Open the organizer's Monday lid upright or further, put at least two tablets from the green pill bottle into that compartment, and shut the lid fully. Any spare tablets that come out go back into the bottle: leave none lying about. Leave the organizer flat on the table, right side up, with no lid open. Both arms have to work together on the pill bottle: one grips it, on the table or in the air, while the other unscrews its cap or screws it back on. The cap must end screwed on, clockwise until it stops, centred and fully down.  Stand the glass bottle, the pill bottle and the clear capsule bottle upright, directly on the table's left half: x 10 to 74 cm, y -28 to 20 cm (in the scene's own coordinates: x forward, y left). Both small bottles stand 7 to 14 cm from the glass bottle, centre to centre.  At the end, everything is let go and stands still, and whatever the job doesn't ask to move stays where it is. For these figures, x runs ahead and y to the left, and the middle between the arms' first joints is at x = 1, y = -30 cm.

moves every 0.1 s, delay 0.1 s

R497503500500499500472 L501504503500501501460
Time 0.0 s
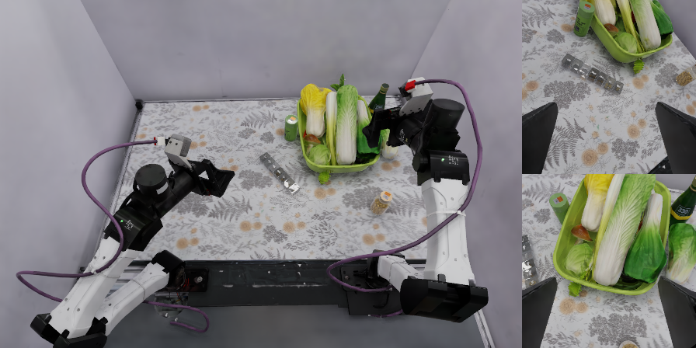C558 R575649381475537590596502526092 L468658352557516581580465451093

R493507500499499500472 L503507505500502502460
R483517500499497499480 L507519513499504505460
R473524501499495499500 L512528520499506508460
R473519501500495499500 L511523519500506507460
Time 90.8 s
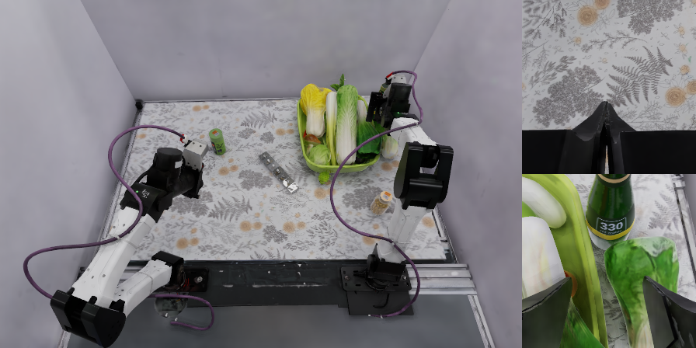C558 R602700437516554582599498483064 L450687358532564570591501458000

R504450519518499500500
R503459515515499500500
R500469509511499500500
R498476506508499500500
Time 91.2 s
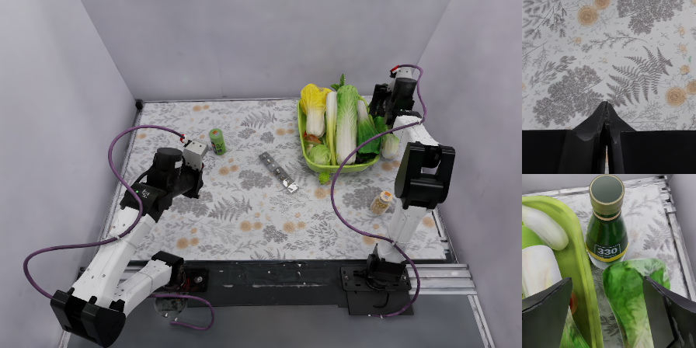C558 R604693441516546587598499483064 L450687358532564570591501458000

R498481503506500500500
R498487501504500500500
R499494500
hold
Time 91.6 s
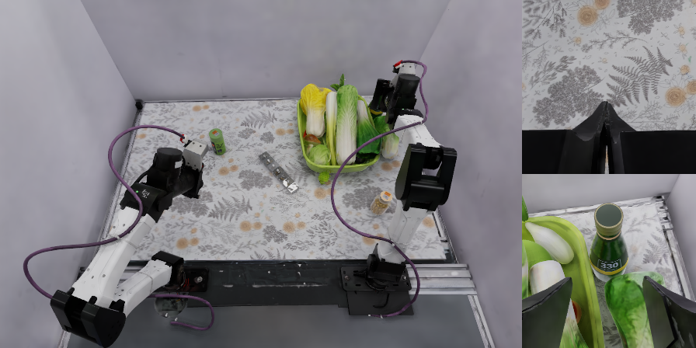C558 R604687442515540591599500483064 L450687358532564570591501458000

R499506499
R499507499
R500507499
R500506499
R501506499
R500506499
R500506499
R500506499
R501507502
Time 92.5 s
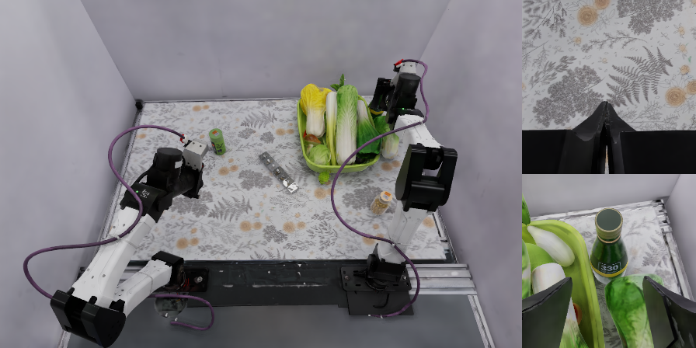C558 R604686442515539591599501483064 L450687358532564570591501458000

R502506506
R503508516
R504511525
R506519533
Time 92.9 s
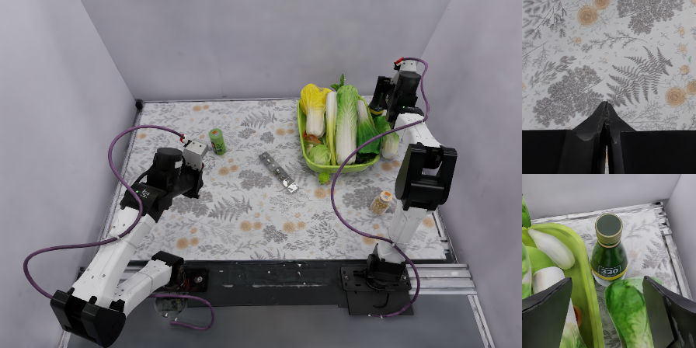C558 R604685444515538591599501483064 L450687358532564570591501458000

R506525534496500500500
R504522524496500500500
R503519519497500500500
R503516516
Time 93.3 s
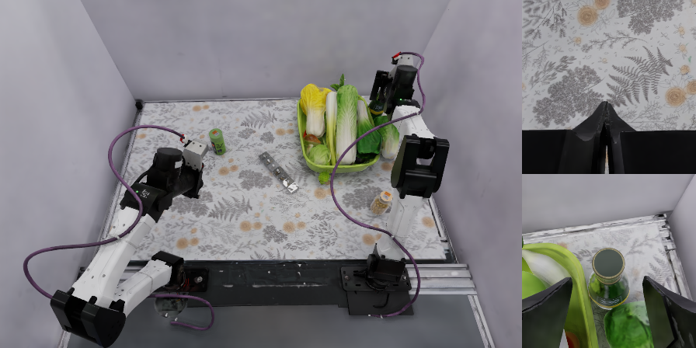C558 R606689454515539591599501483064 L450687358532564570591501458000

R503511514
R502513512
R501516508
R501514506
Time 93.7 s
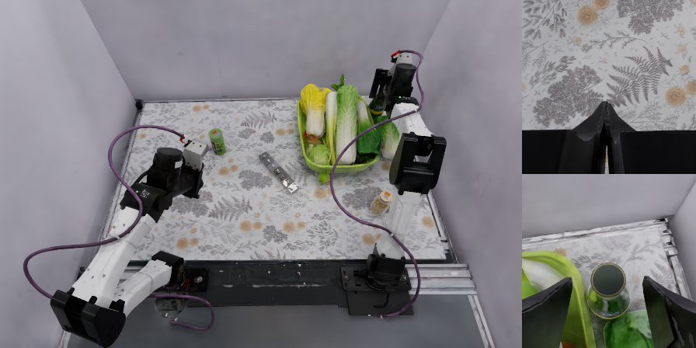C558 R606690458515539591599501483064 L450687358532564570591501458000

R501512505
R501512502
R501510502
R501510502
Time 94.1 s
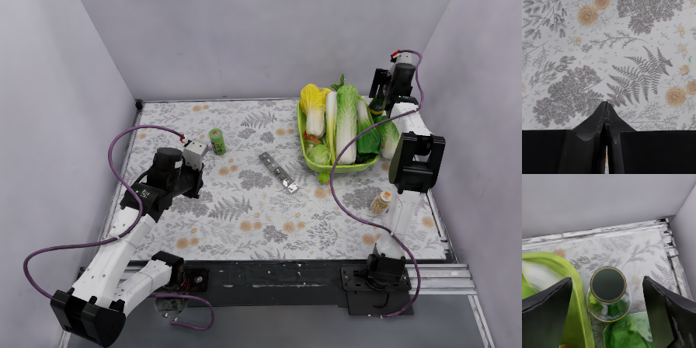C558 R606690458515539591599501483064 L450687358532564570591501458000

R501510502
R501510502498500500460
R501508501498500500460
R501503501499500500460
R500500500500500500470
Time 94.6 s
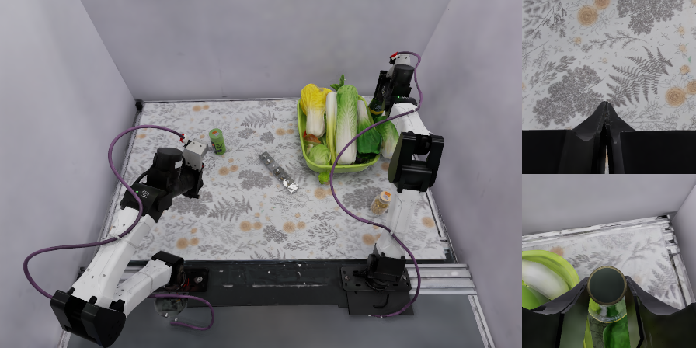C558 R607693459516540590599500483030 L450687358532564570591501458000

R500500500500500500471
R499500500500499500471
R500498500501499499490
R500496501
R500492502503500499490
R500487503505500499490
R500483504507500499490
R501479505508500498490
R501477505509500498490
R501476505510500498490
R501476505510500498490
R501476505510500498490
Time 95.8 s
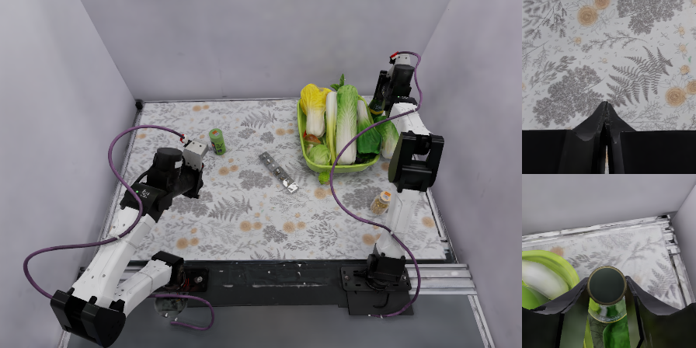C558 R607693459516540590599500483030 L450687358532564570591501458000

R500476505509500498490
R500476505509500498490
R501476505509500498490
R502476505509500498490
R502476504509500498490
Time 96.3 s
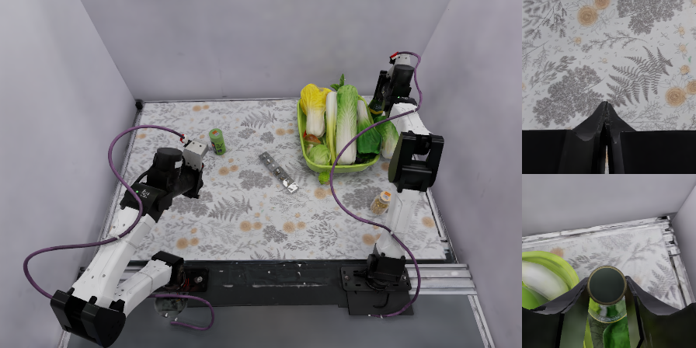C558 R607693459516540590599500483030 L450687358532564570591501458000

R501477504508500499490
R500478503507500499490
R500478502506500499490
R500479502505500499490
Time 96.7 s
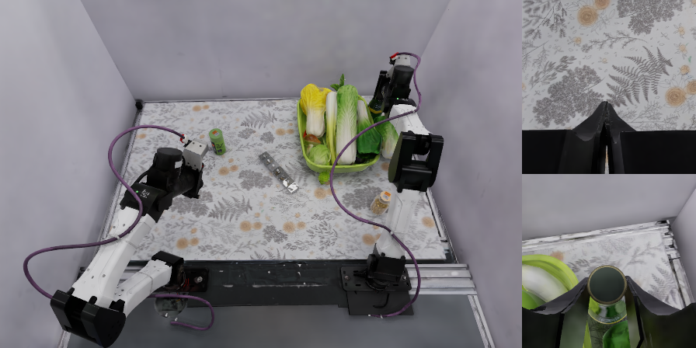C558 R607693460516537591599500483030 L450687358532564570591501458000

R500479502505500499490
R500480502505500499490
R500480502505500499490
R501480502505500499490
R501481501505500499490
R501485502504500499490
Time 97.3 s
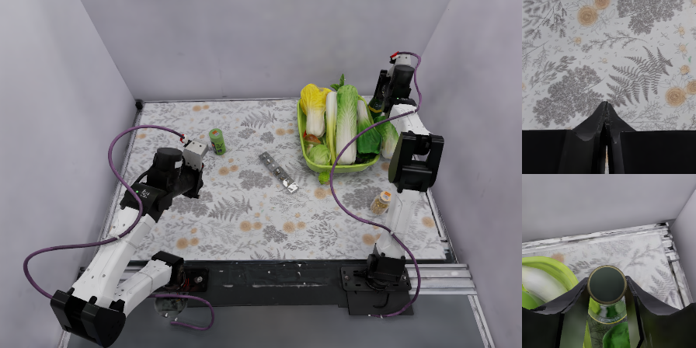C558 R607691460516536592599500483030 L450687358532564570591501458000

R500490502
R500498502
R500503501
R500504501
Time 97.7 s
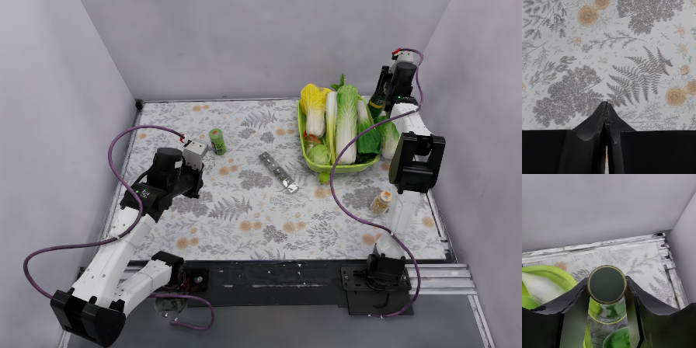C558 R607687460516532593599500483030 L450687358532564570591501458000

R500504501
R501504500
R501504500
R500504501
R500504501
R500504501
R501504500
R500499500
R500494500
R500481500
R500468500501500500490
R500457498
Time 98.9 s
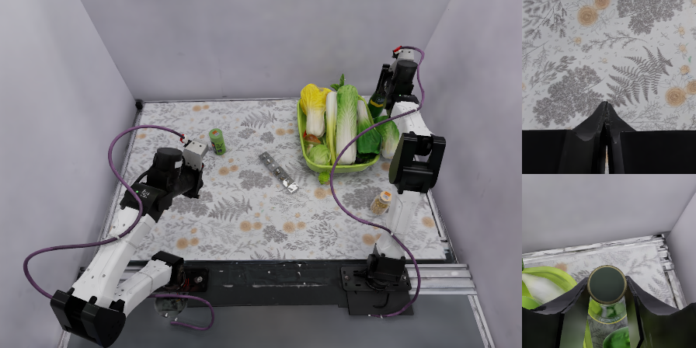C558 R607684460516532593599500483029 L450687358532564570591501458000

R499452497502500500490
R498450488
R496449480
R493449465
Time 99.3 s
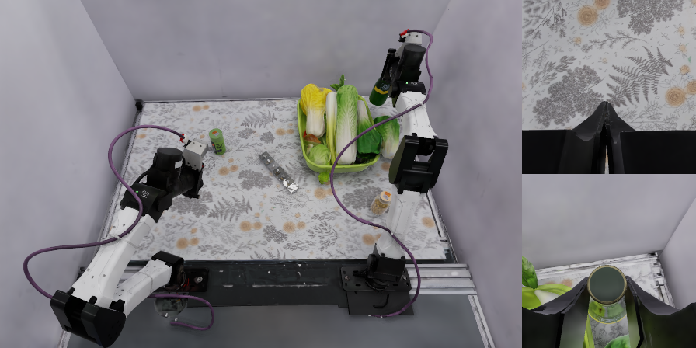C558 R607669461516528595599500483029 L450687358532564570591501458000

R490443452497500501490
R486439441497499501490
R484436435497499501490
R479452440495497501490
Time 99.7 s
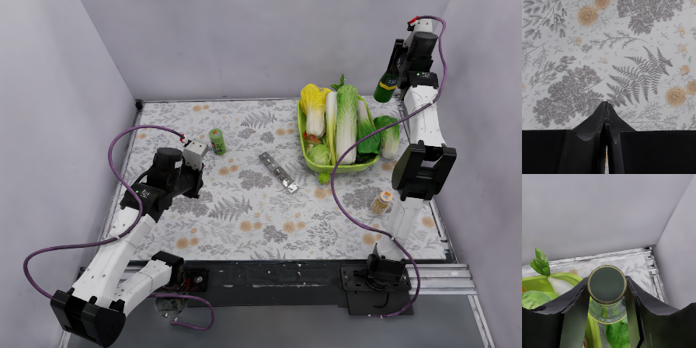C558 R605653450516530594599500483030 L450687358532564570591501458000

R475473448493496501490
R471493459490495502490
R462508469488492502490
R454515474488490502490
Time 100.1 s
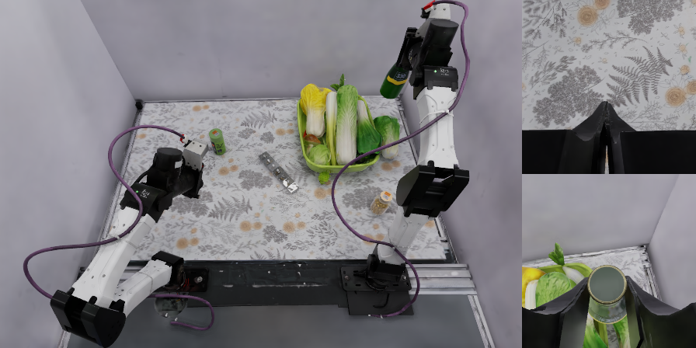C558 R600636434515528595599500484030 L450687358532564570591501458000

R449515476489489502490
R461513481491491501490
R461512482492491501490
R461515483492491501490
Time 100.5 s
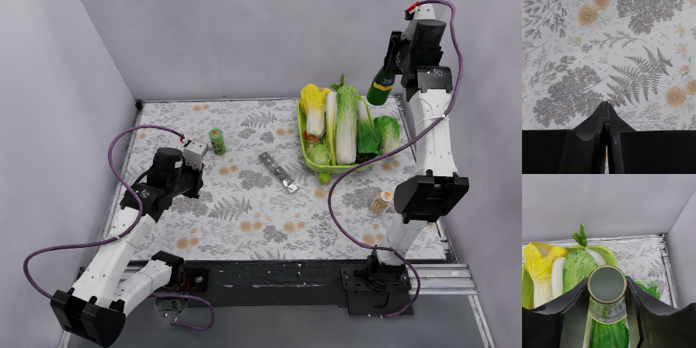C558 R588634428506533594600500493030 L450687358532564570591501458000

R455518483491490501490
R460520485491491501490
R457521487492490500490
R458523489492490500490
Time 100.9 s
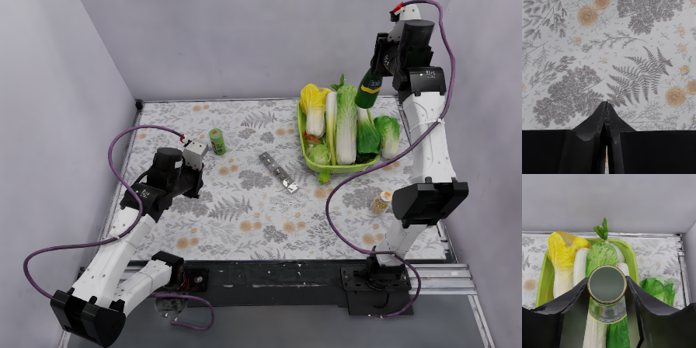C558 R576633424498535594600500502030 L450687358532564570591501458000

R453525490492490500490
R460524492492491500490
R459525493493491500490
R459524493493491500490
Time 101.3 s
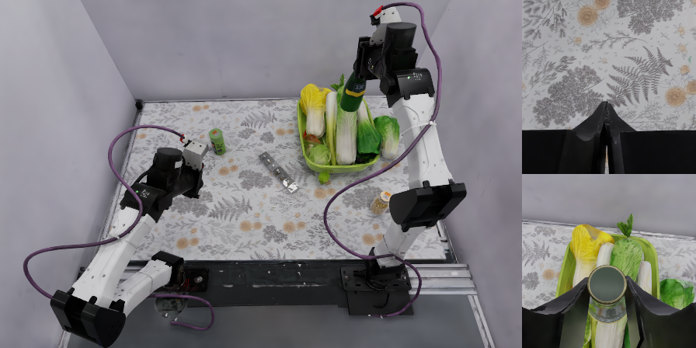C558 R564633422489536593599499512030 L450687358532564570591501458000

R454525493494490500490
R459522495494491500490
R458523496495490500490
R458522497495490500490
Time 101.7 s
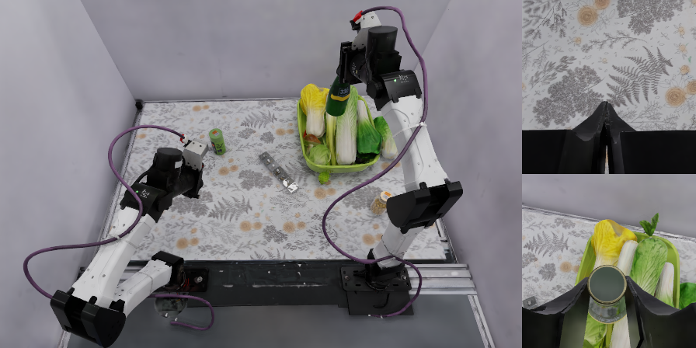C558 R552635420481537591598499521030 L450687358532564570591501458000

R453523498495490500490
R458523499495491500490
R455527502495491500490
R455531506495491500490
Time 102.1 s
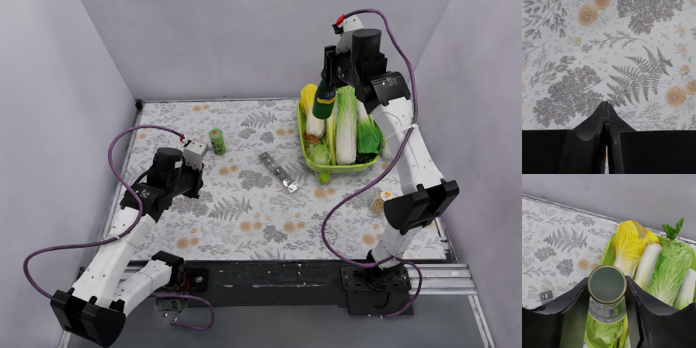C558 R541635417472537589595499530030 L450687358532564570591501458000

R451534509495491499490
R457535511495492499490
R456541513494493499490
R457543514495494499490
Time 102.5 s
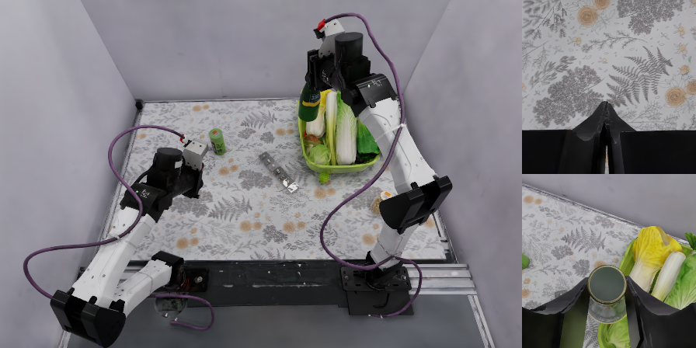C558 R529637416465537586592499538030 L450687358532564570591501458000

R453544514496493499490
R459542512496494499490
R457547512495494499490
R457549513494494499490
